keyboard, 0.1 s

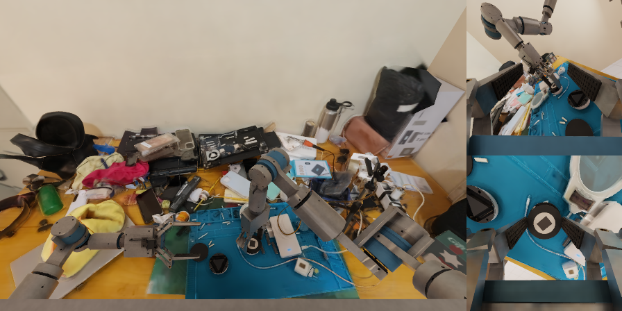R 63 721 331, 0 100 0, 77 0 64, 65. L -105 589 281, 100 -1 1, 1 63 -77, 81. Base. Camera 766, 0 67 74, 100 1 0

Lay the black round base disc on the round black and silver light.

R> a1 f1 w1 x5
